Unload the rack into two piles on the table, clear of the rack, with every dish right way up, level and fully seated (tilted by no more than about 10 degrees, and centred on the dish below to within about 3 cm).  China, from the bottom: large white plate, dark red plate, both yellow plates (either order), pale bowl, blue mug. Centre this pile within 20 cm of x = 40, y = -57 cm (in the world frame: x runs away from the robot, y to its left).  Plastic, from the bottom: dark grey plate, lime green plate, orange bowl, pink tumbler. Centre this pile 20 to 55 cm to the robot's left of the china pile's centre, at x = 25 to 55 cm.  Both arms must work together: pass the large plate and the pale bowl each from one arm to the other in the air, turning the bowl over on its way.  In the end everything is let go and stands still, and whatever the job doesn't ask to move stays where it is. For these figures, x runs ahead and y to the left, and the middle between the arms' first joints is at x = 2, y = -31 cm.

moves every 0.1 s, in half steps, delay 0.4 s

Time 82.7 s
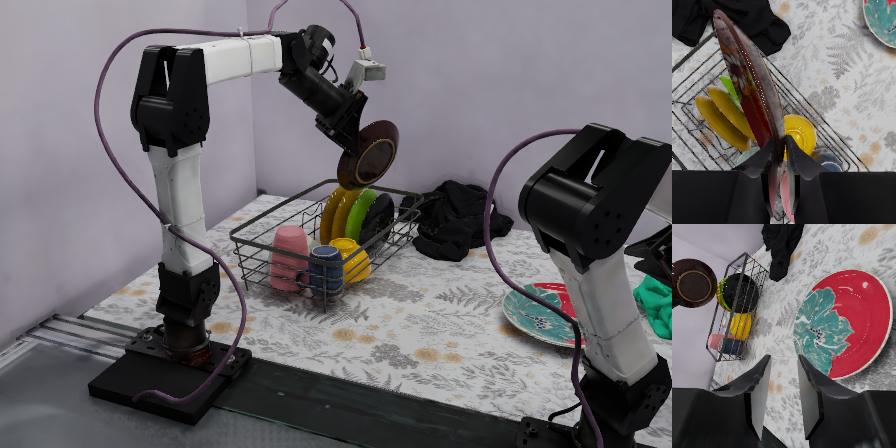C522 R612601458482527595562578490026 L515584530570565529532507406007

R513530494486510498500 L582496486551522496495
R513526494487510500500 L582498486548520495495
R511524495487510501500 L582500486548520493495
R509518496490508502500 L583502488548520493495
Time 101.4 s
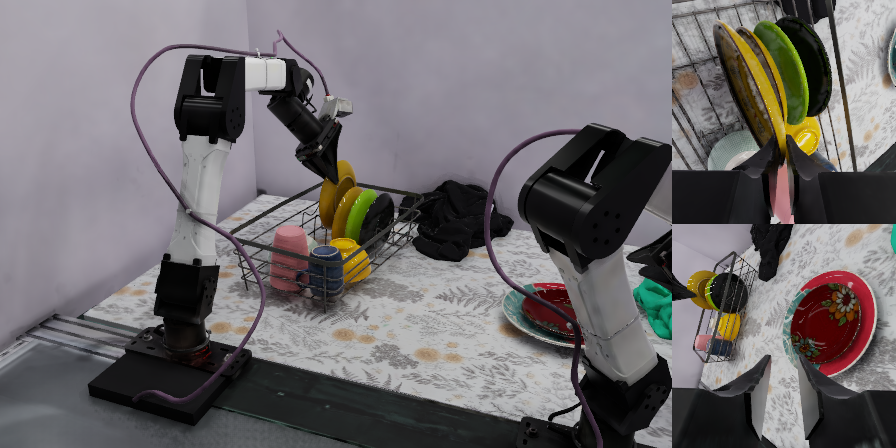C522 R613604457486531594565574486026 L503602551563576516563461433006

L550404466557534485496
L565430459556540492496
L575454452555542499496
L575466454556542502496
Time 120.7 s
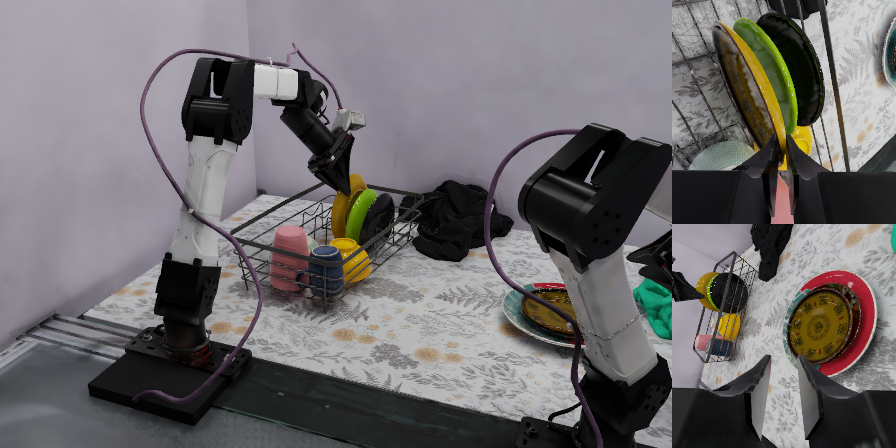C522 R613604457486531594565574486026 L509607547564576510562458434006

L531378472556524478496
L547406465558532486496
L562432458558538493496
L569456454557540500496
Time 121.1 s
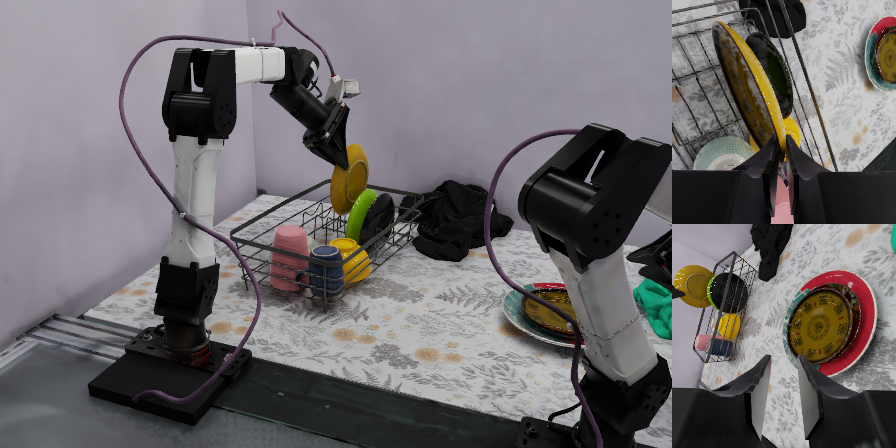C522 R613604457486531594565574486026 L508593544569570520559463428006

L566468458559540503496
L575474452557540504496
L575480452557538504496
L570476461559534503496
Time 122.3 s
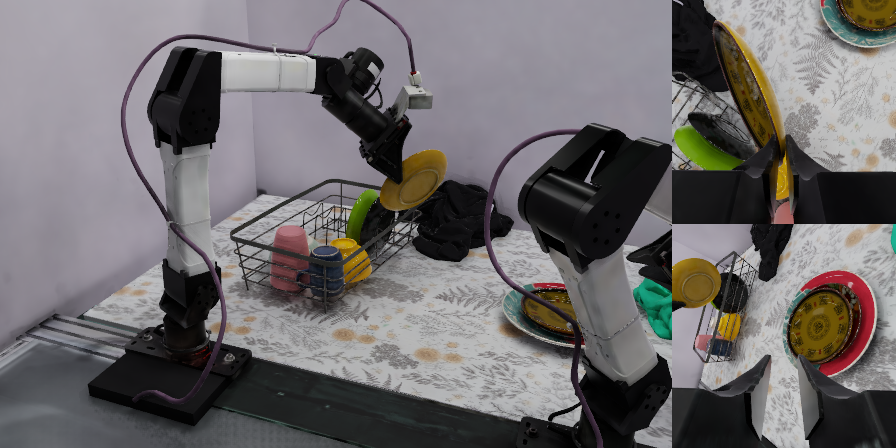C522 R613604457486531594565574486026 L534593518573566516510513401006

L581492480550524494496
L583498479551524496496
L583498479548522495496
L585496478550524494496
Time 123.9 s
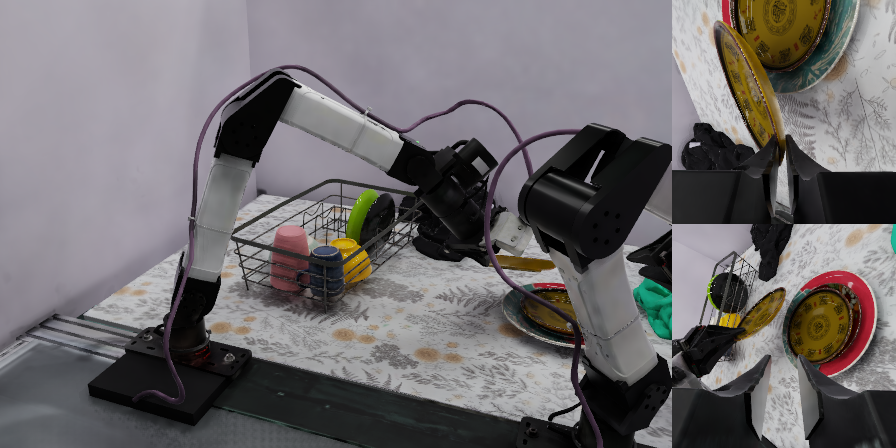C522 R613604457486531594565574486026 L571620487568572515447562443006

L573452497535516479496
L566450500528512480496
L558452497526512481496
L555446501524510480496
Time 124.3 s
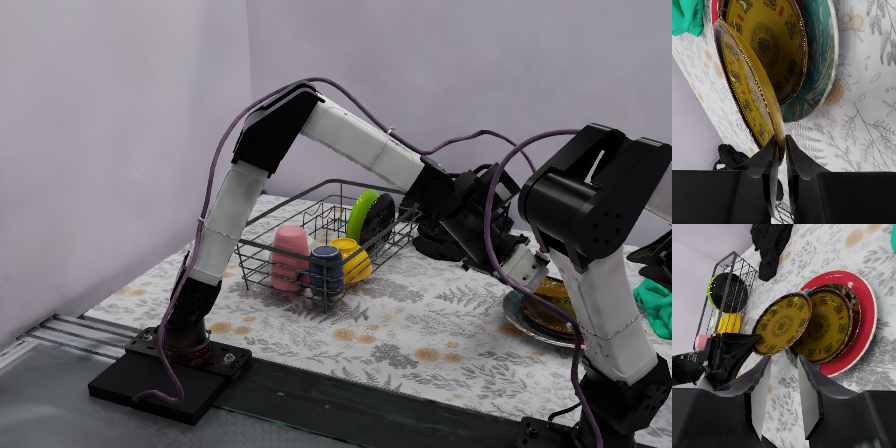C522 R613604457486531594565574486026 L578625482568572515437567460006

L555442505520508477496
L555444505518506478496
L553446504518504478496
L552446502518504478496
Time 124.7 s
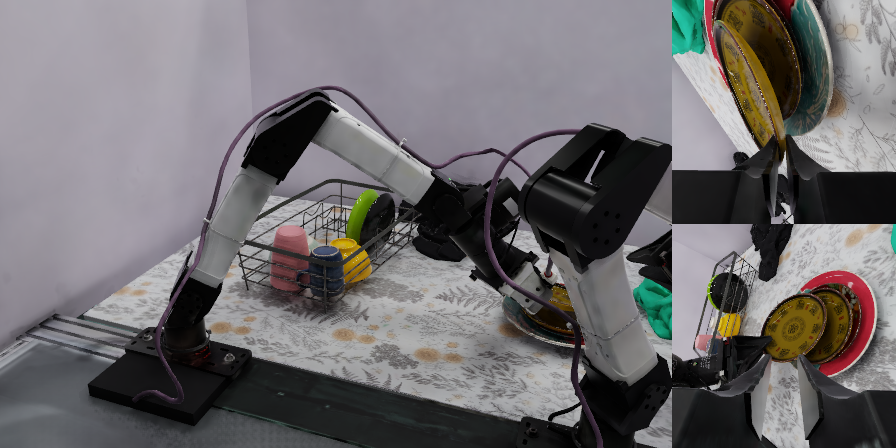C522 R613604457486531594565574486026 L581629480567572516433569472006

L551448500517504479496
L550442503514504478496
L547438507513502476496
L546434509511500477496
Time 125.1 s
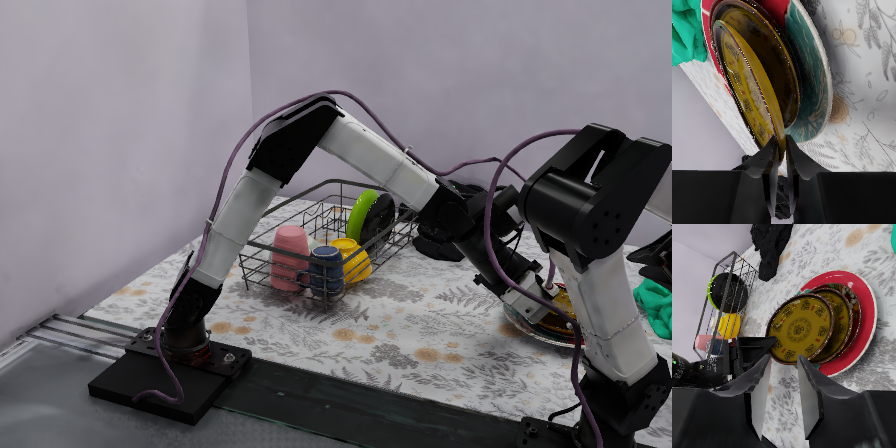C522 R613604457486531594565574486026 L583631479567572516431569478006

L544430510511500475496
L542434509510498478496
L542434509510498478496
L536440507508498479496
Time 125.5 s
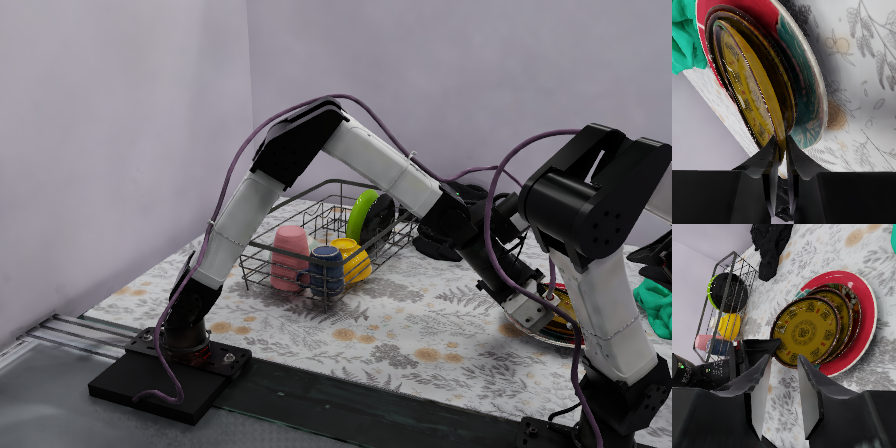C522 R613604457486531594565574486026 L584633478567572516430569482006

L527456505506498484496
L510480502503500492496
L501494502
hold
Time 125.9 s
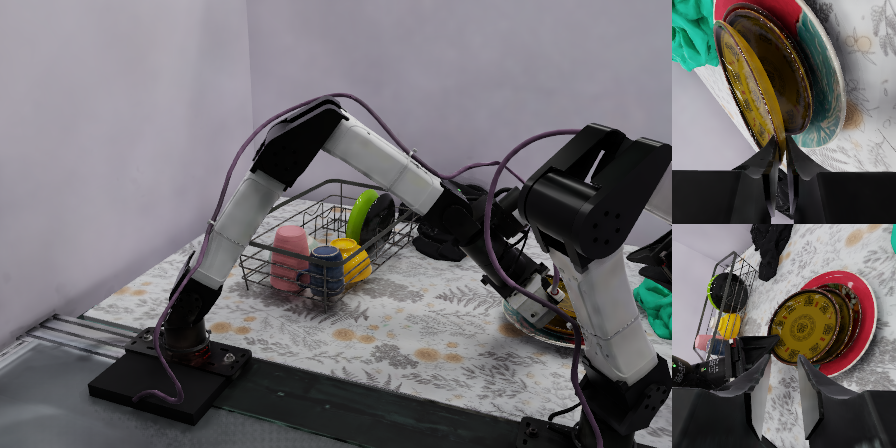C522 R613604457486531594565574486026 L587628479571568518434573484006

hold
hold
L500514500499500498496
L502528499
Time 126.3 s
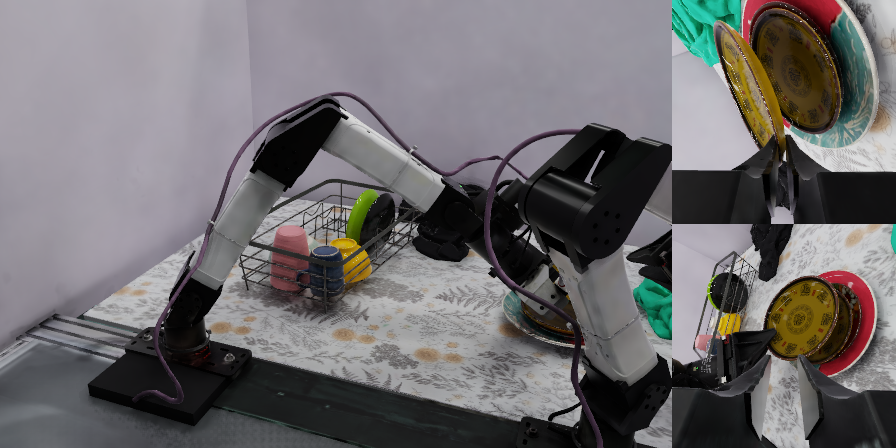C522 R613604457486531594565574486026 L590625479574564520438577485006

L503538501498500496496
L497544499
L491558500499498503496
L491560500
L491558500497498504496
L493554499
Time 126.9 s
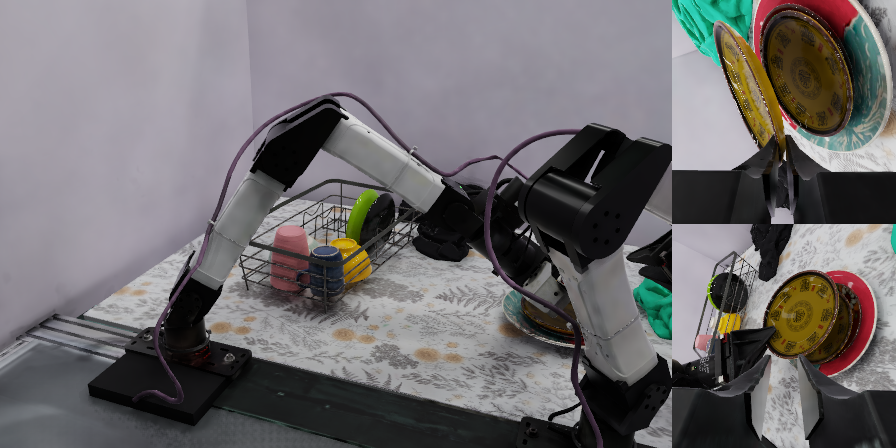C522 R613604457486531594565574486026 L592623479577560520441580485006

L491552500
L491552500499500503496
L488550499
L488546499
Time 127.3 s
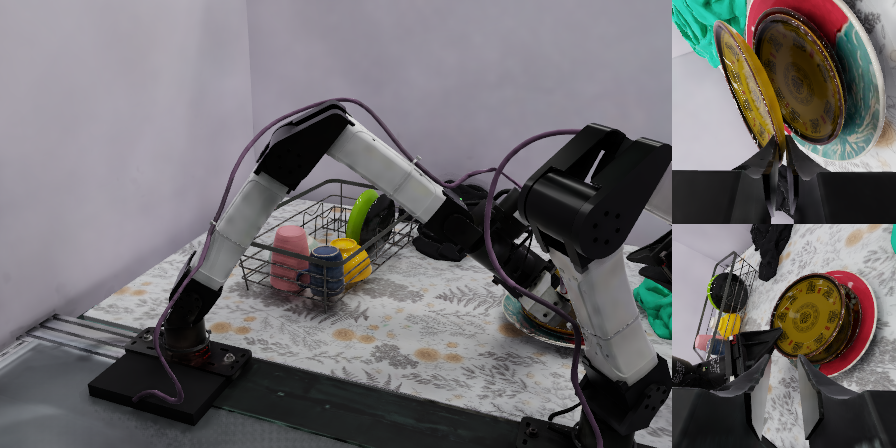C522 R613604457486531594565574486026 L592627480578560520442580485006

L488540499
L488534499
L488532499
L487534500496498506496
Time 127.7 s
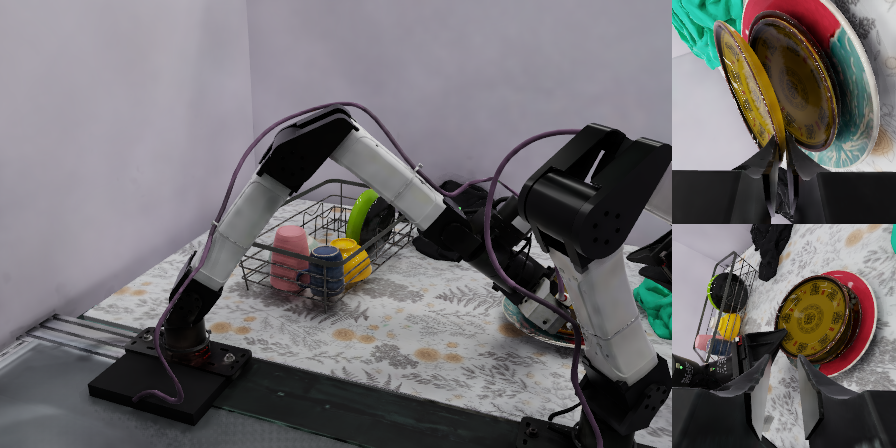C522 R613604457486531594565574486026 L592630480578559520443581485006

L487532500496498506496
L491524500
L496514500
hold
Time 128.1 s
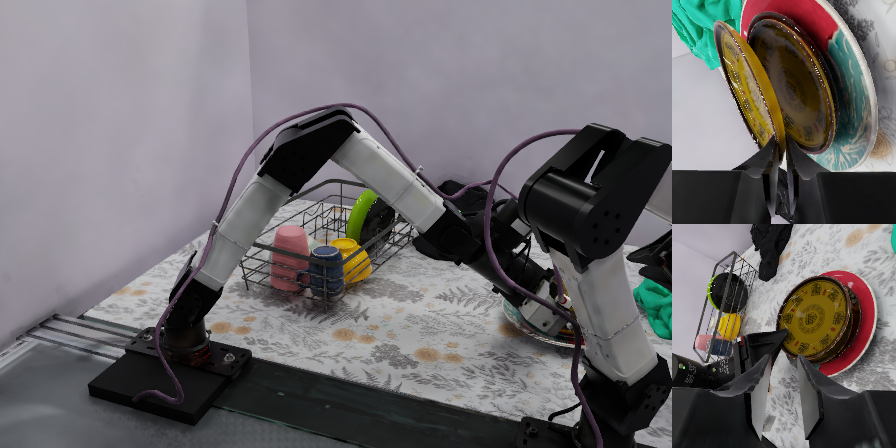C522 R613604457486531594565574486026 L592631480579558520443581485006

hold
hold
hold
hold
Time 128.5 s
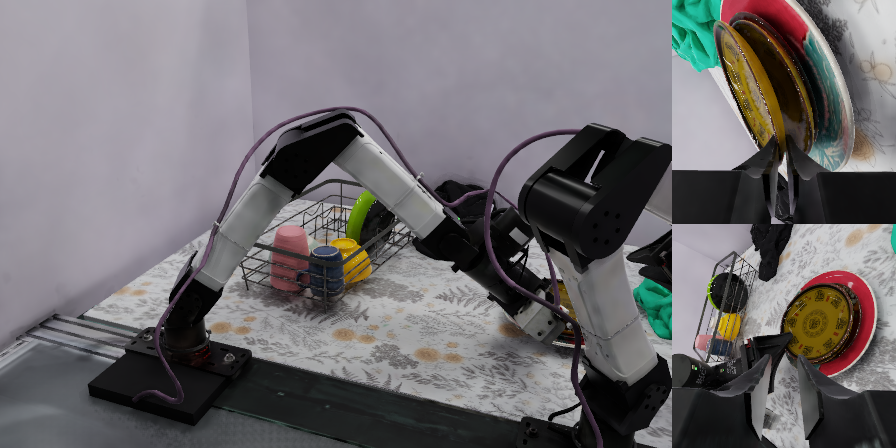C522 R613604457486531594565574486026 L591635480577561520441579485006

L502496499
hold
L501496497
hold
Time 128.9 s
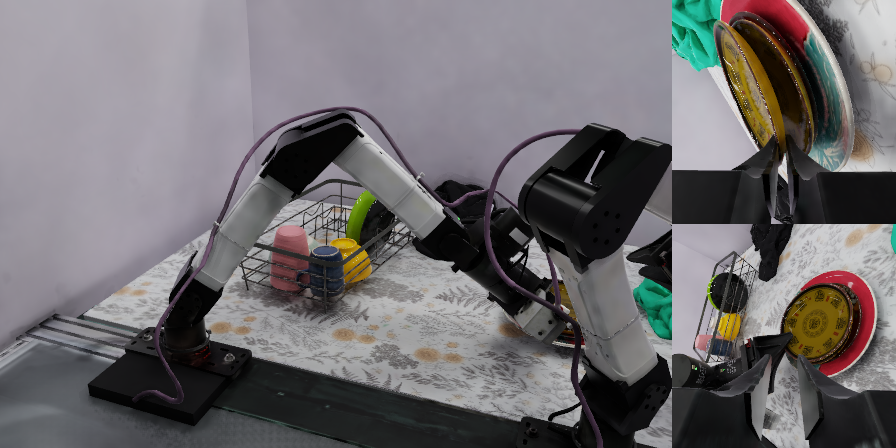C522 R613604457486531594565574486026 L591635480577561520441579484006

hold
L503494501501502502518
L504490500501502502518
L500486500498500510516
L495480498496500520500
L484472494494500529500
L470474492491502537500
L449476491487498539500
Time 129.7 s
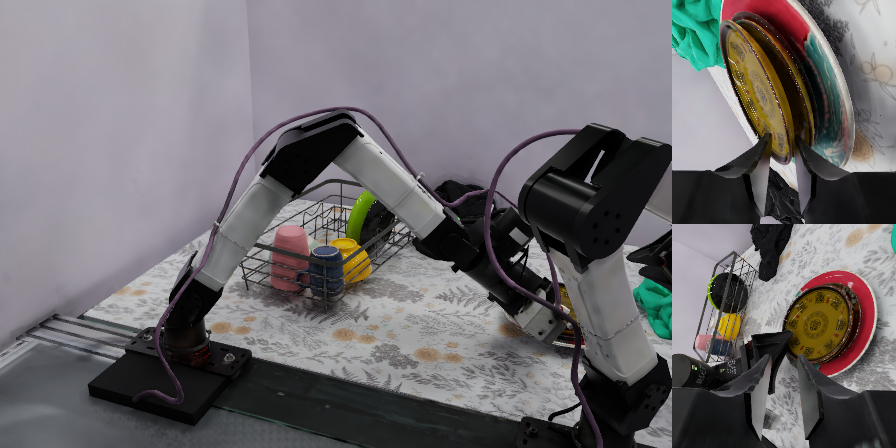C522 R613604457486531594565574486026 L591635480577561520441579484022

L431476490486496540500
L417468497479488532500
L411450504476480520500
L408442516469470510500
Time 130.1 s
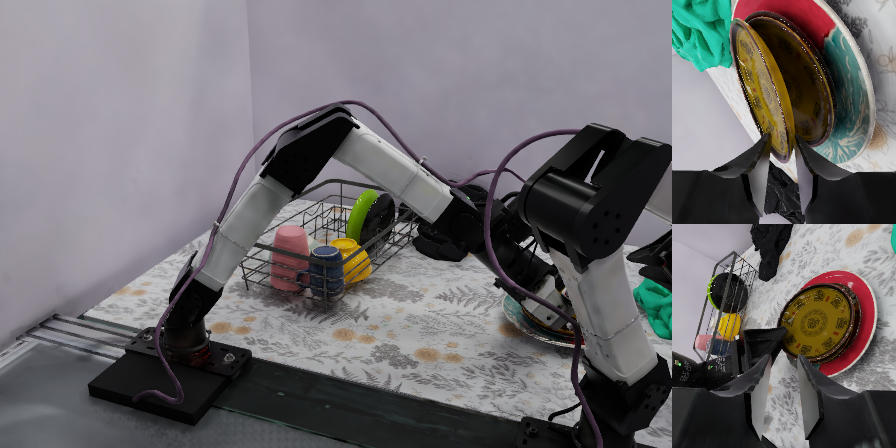C522 R613604457486531594565574486026 L592629479572566519436575482022

L403452530466462507500
L394480543461458511500
L391498546458456515500
L391506545456456514500
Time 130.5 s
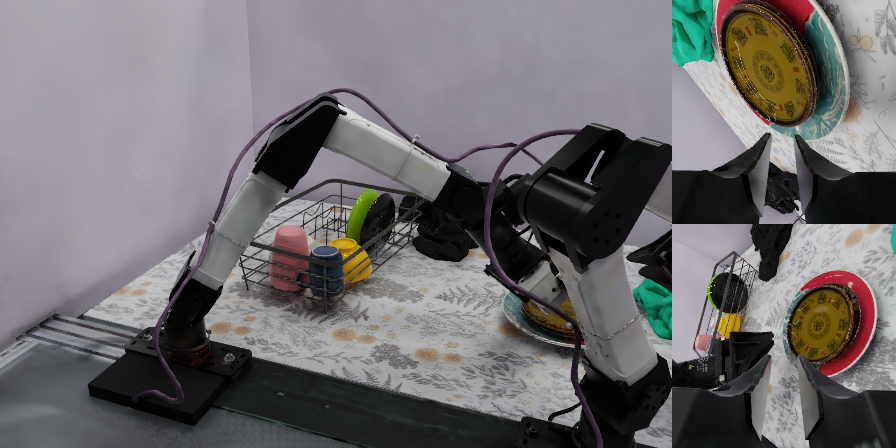C522 R613604457486531594565574486026 L585624478566573518431568474023

L392502542455456512500
L393496541456456510500
L396492542455456508500
L397494544455456508500
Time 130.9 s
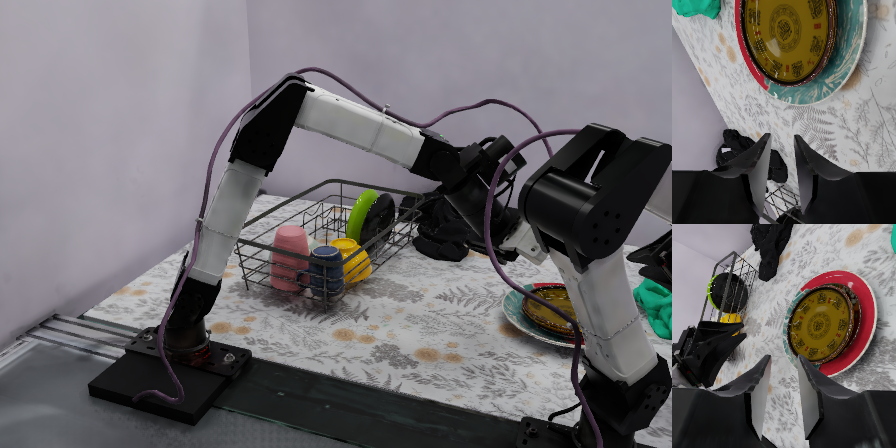C522 R613604457486531594565574486026 L575615485565573519442565451023

L396500542453458509500
L398504541454458510500
L397506539452460511500
L398506537451460509500
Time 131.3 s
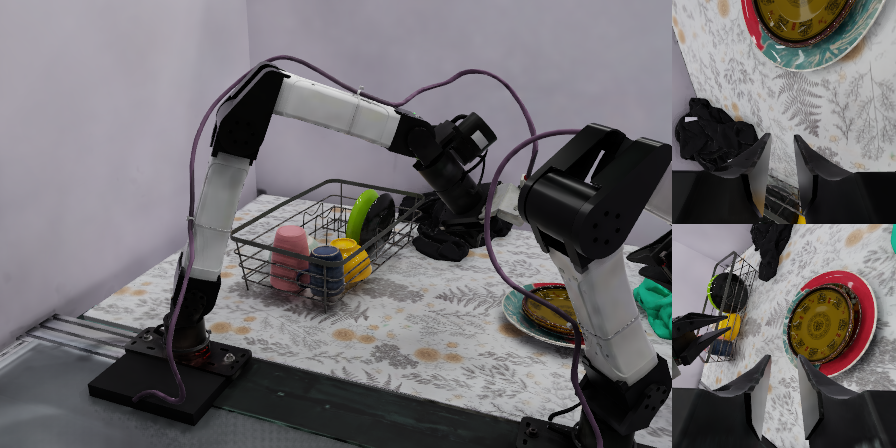C522 R613604457486531594565574486026 L564610494564574521458556429023

L400504536451460508500
L404502536450460506500
L407500532452460505500
L411498533451460503500
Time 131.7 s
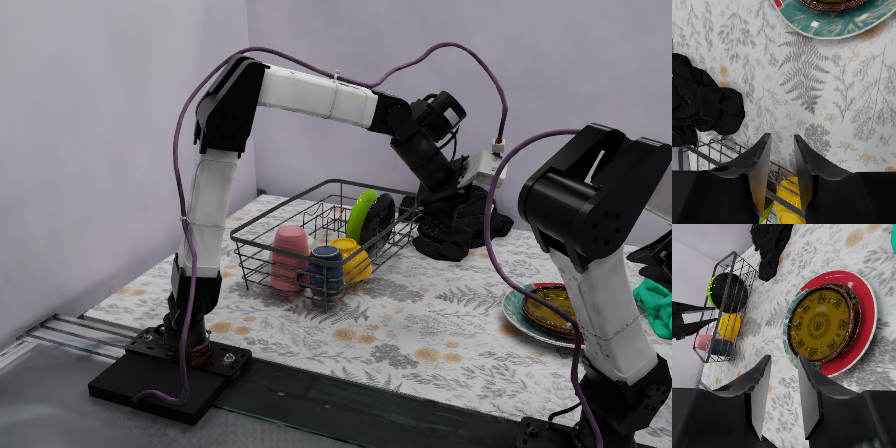C522 R613604457486531594565574486026 L555607503562575522475546415023

L416492533451460503500
L422484532451460499500
L426484530453460498500
L429496527449460500500
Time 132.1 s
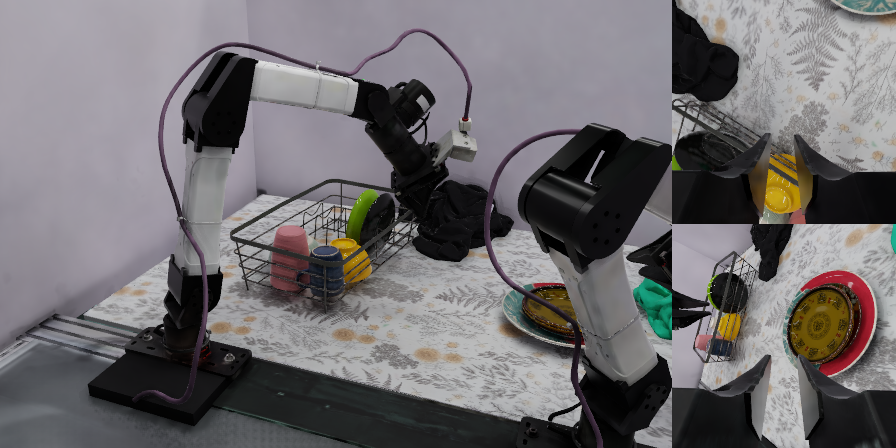C522 R613604457486531594565574486026 L542607515559578522499527404023

L431504523447462500500
L438508523446462499500
L439518520445462499500
L442522514443460500500
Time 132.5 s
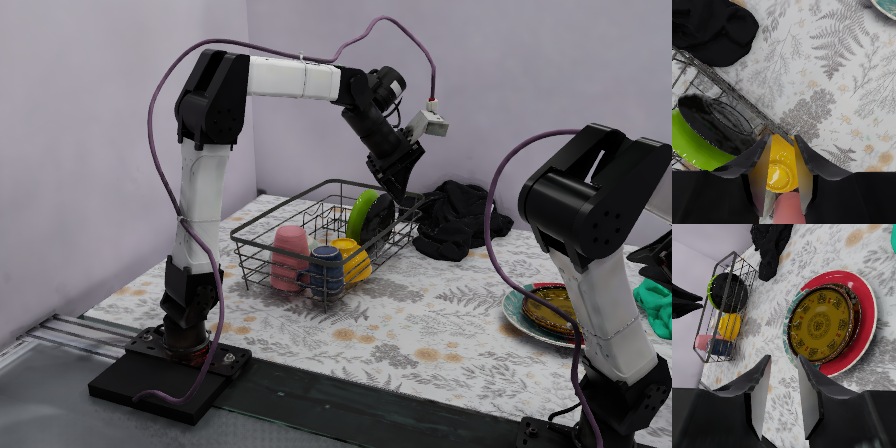C522 R613604457486531594565574486026 L534603524558578522519513403023

L449520513445460499500
L463518495454472501500
L468520493455474499500
L469520490455476499500
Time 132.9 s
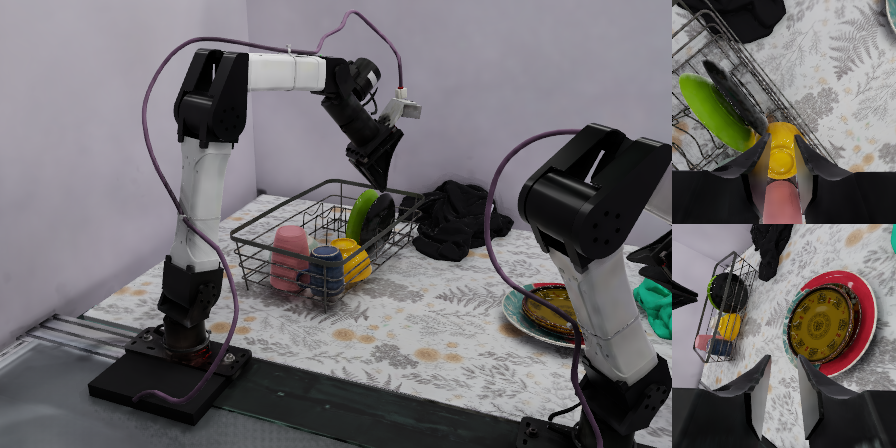C522 R613604457486531594565574486026 L524601534557579522542494410023

L473518490460480499500
L475522494462480500500
L482526489463482502500
L488524484468486502500
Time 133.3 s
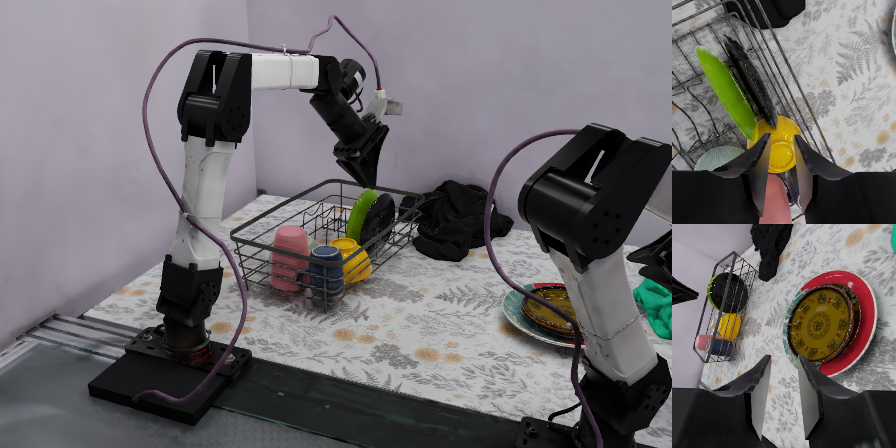C522 R613604457486531594565574486026 L520602538556580520557480420023

L492524482472490502500
L492526479475494503500
L497526479478496504500
L498530481479498503500
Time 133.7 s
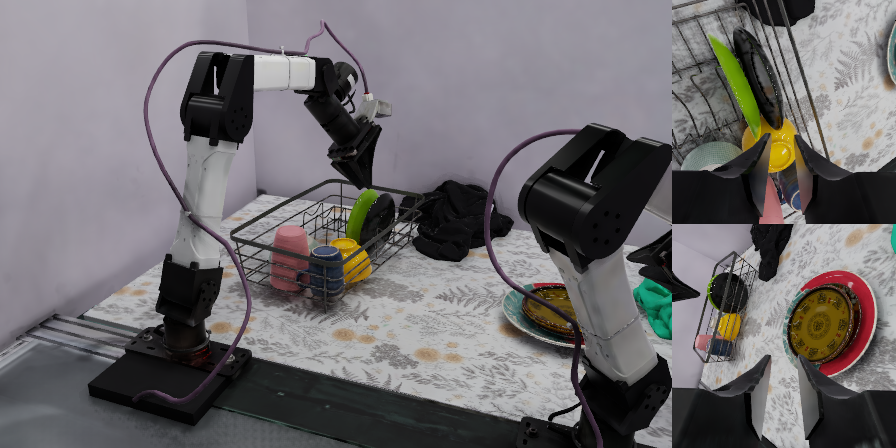C522 R613604457486531594565574486026 L518604541556581518564472429023

L499528483481500502500
L498522481484500503500
L495518480486502502500
L494518478484502503500
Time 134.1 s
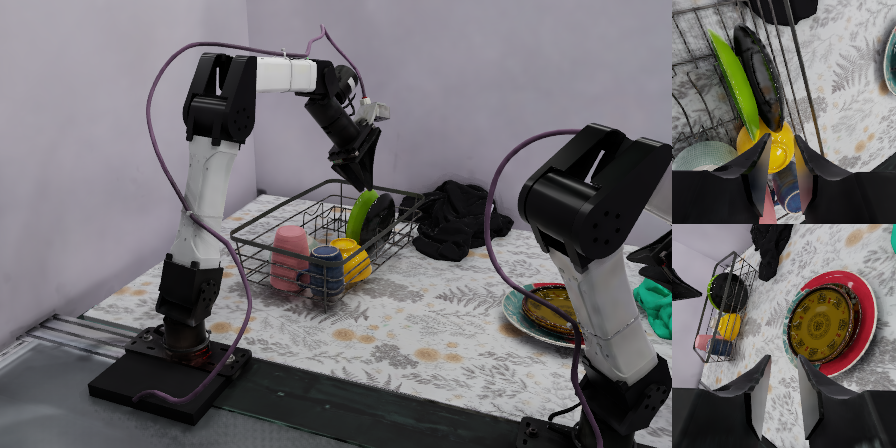C522 R613604457486531594565574486026 L518605541555582517567468433023

L494520478484502503500
L493520477484502503500
L492518479484502503500
L491514480486502504500
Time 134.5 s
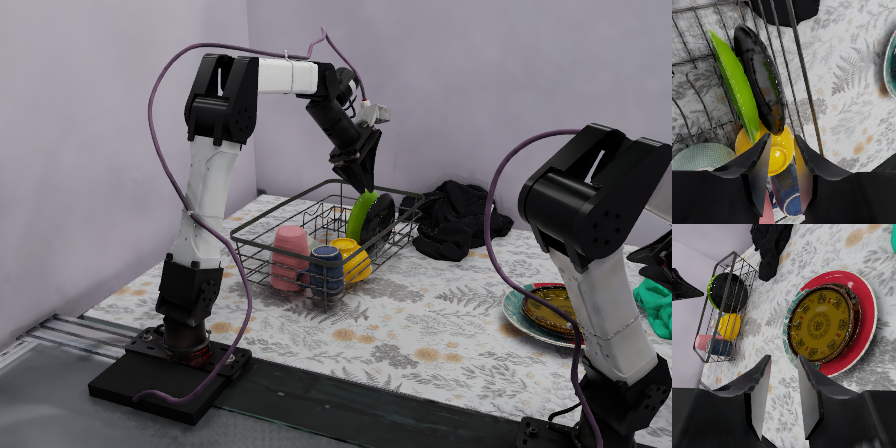C522 R613604457486531594565574486026 L519606542555582517568468434023

L491510485491502504500
L494504492
L496498497
L498496501
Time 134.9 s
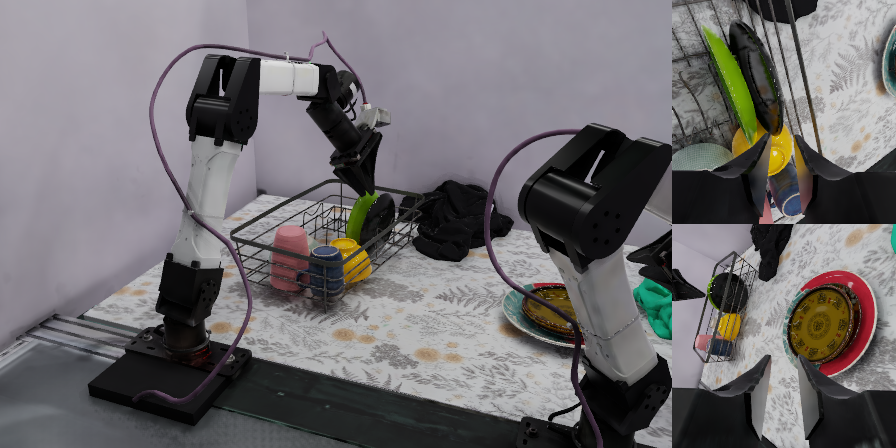C522 R613604457486531594565574486026 L519608541555582513567465435023

L499496503
L500496504
L500496504
L500496504
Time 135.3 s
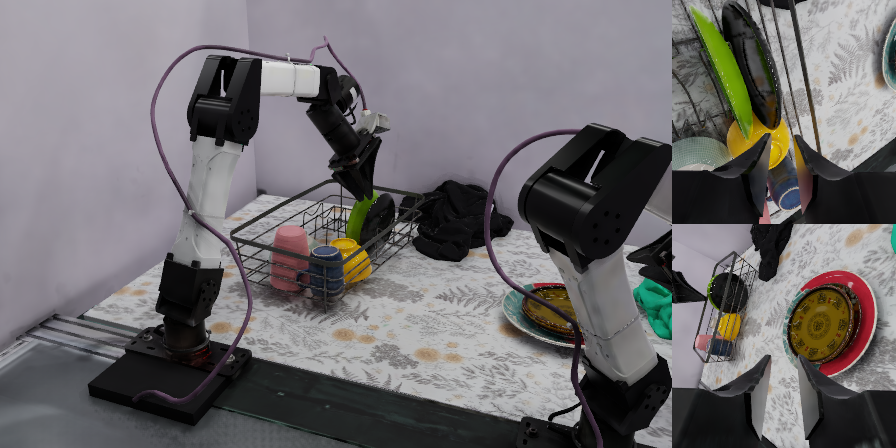C522 R613604457486531594565574486026 L518609538554584510568464436023

L500496504
L500496504
L500496504
L500496504
L511512504
L519524502
L523530502
L524540500
L523546498
L525548497
L522544494
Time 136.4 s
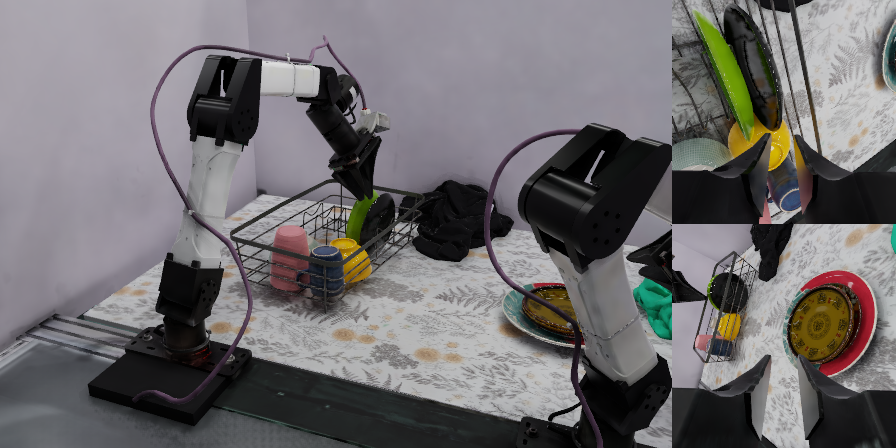C522 R613604457486531594565574486026 L519609539555583511568464436023

L520540495
L517538494
L518538496
L517542494
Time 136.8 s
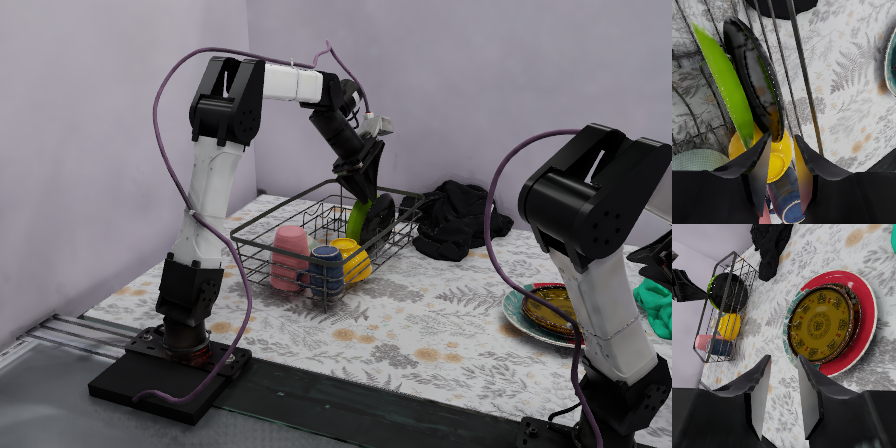C522 R613604457486531594565574486026 L521612540556582512567464435023

L513540494495496504500
L510536493495496504500
L508530494497496504500
L508526494
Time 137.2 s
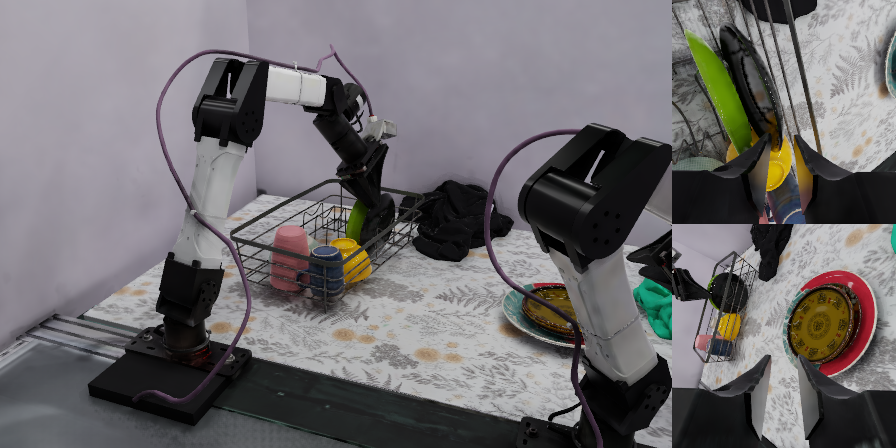C522 R613604457486531594565574486026 L523613541556582512566464434023

L506528493498498505500
L505526491496498506500
L505522491496498506500
L502516495
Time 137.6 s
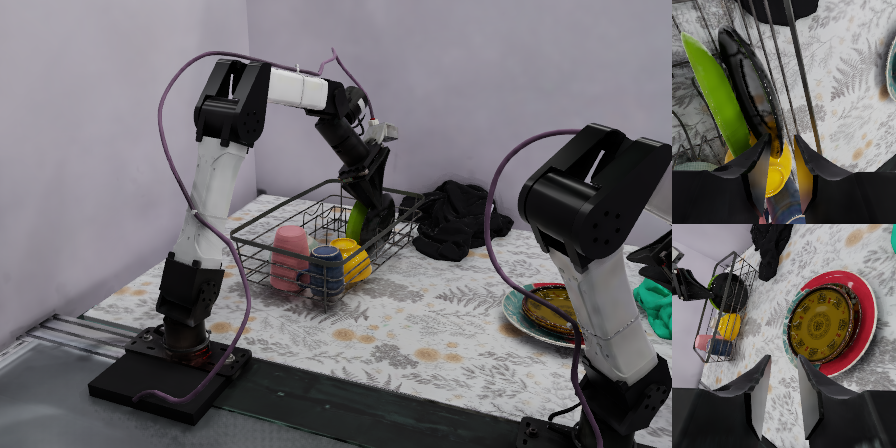C522 R613604457486531594565574486026 L524615541556582512567463435023

L499510498
hold
hold
hold
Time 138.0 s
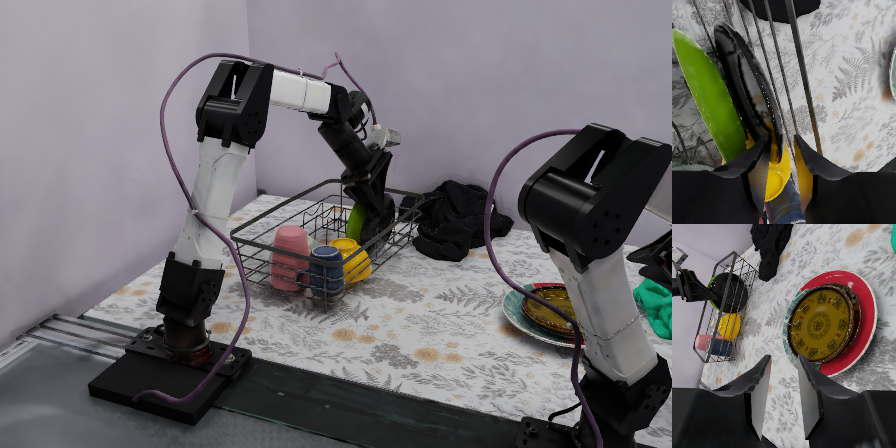C522 R613604457486531594565574486026 L524617540555583511568464436023

hold
hold
L500498500500502500478
L500498500500502500478
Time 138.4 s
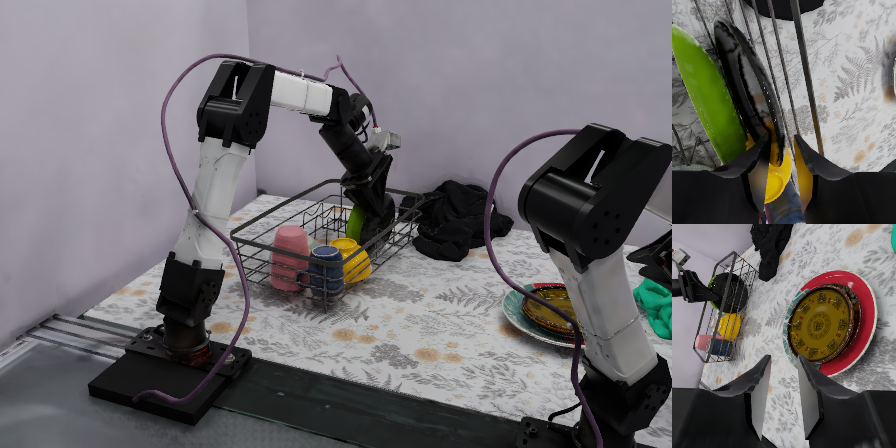C522 R613604457486531594565574486026 L524618540554583511568464436023

L500498500502502499487
hold
L504472494501502497500
L505446491503502496500
L505410487511504490496
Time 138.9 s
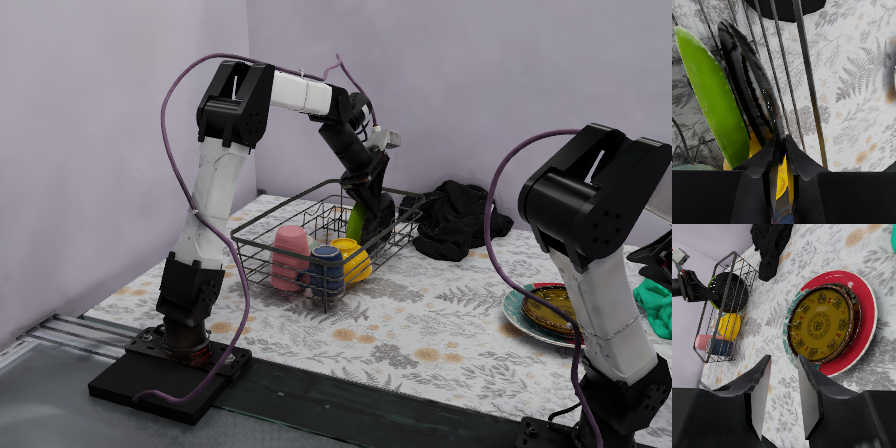C522 R613604457486531594565574486026 L524618540554583512569465436006

L507378481522504485496
L505348478534506478496
L504322471545508473496
L505354478537508476496
L503372474540510477496
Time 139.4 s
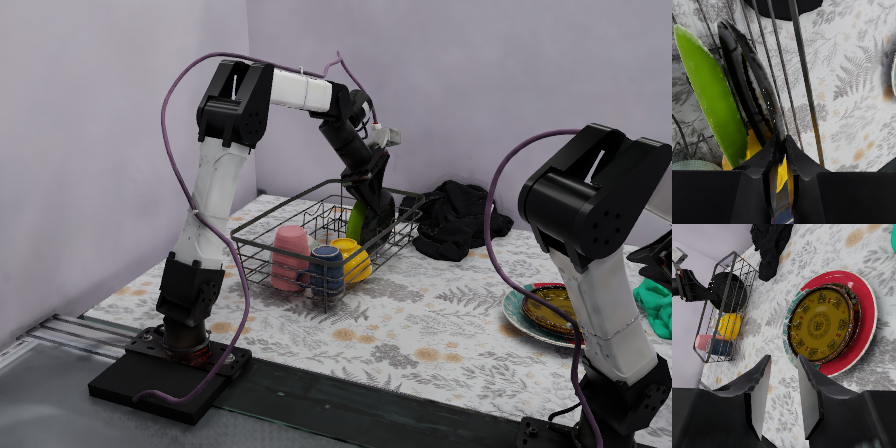C522 R613604457486531594565574486026 L524616540553584512568465436006

L502394477542510481496
L504410467544516486496
L509406458552520489496
L514420449557526495496
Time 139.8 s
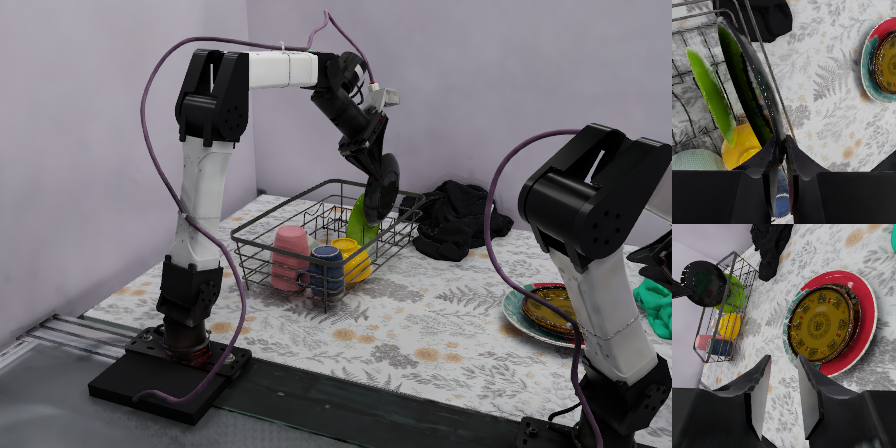C522 R613604457486531594565574486026 L525596536562575523564469429006

L513444443559528503496
L513470443558530510496
L512486446559530512496
L511494453560530514496
